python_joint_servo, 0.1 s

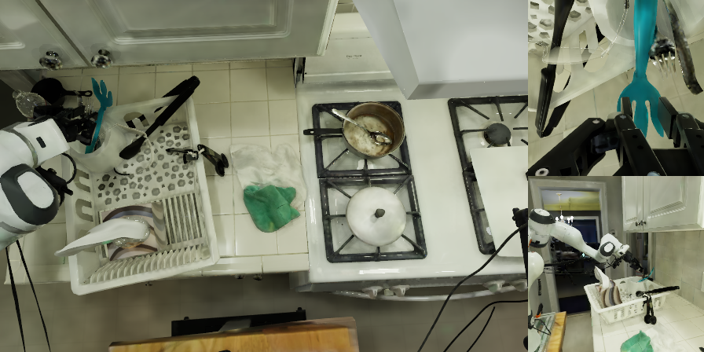R joints 94 59 -70 -114 30 161 57, 660 283 195, 67 -27 -69, 50 85 15, 31. Camera 254 -98 975, 28 -2 -96, -8 -100 0
arm.servo_j([1.644, 1.035, -1.229, -1.984, 0.532, 2.816, 1.002])
arm.gripper.move(0.031)

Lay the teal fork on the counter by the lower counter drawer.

arm.servo_j([1.609, 1.024, -1.195, -1.966, 0.523, 2.828, 0.952])
